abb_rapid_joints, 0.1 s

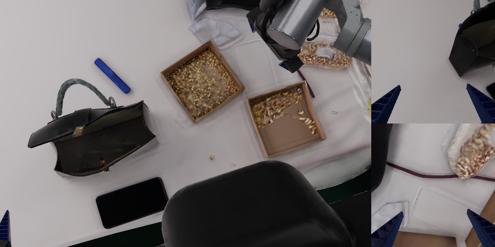R joints -51 -60 49 -92 -64 78 21, 414 -280 66, 14 -7 -99, -93 -35 -11, 99. L joints 53 43 43 -125 109 49 146, 240 408 198, 74 -33 -59, -40 -92 2, 103. Camera 140 18 1096, 15 -5 -99, -32 -95 0
T_ROB_R: MoveAbsJ [-51.5,-59.7,49.3,-92.4,-64.2,77.6,21.1], vmax, fine, tool0;
T_ROB_R: g_MoveTo 98.9;
T_ROB_L: MoveAbsJ [52.7,43.0,43.3,-125.1,109.0,48.7,146.1], vmax, fine, tool0;
T_ROB_L: g_MoveTo 103.4;

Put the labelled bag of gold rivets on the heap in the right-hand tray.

T_ROB_R: MoveAbsJ [-47.7,-63.3,45.2,-85.4,-66.9,80.1,33.3], vmax, fine, tool0;
T_ROB_R: g_MoveTo 100.3;
